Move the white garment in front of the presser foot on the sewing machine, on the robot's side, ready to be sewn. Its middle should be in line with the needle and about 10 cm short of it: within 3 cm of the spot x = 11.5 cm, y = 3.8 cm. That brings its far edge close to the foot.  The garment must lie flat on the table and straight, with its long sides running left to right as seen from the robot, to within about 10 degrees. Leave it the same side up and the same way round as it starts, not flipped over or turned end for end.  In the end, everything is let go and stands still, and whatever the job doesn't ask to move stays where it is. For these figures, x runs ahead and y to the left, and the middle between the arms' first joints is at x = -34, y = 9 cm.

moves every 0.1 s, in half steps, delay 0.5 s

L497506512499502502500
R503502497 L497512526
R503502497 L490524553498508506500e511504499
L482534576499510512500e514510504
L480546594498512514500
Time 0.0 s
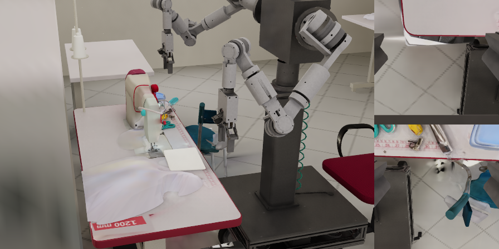C524 R475700868500600498472502596075e504665912 L532698639499600499473500596075e577667624

L476552607498514516500
L477556612498514516500
L475556611498514516500
L475558609498514514500
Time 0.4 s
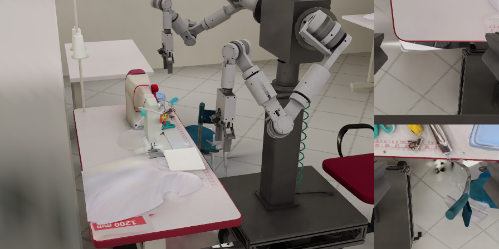C524 R475700868500600498472502596075e504665912 L529702649493600499476500597075e578669626

L478558608498514514500
L478562608498514516500
L478564608498514516500
L481564605498512516500
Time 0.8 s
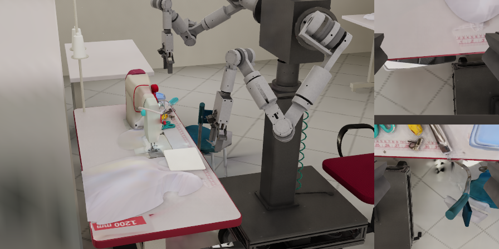C524 R475700868500600498472502596075e504665912 L521714674479598498486499599075e581676636

L480564600498512516500e527528557
L486556583499512512500e525524548
L492546570500510508500
L496532547498506506500
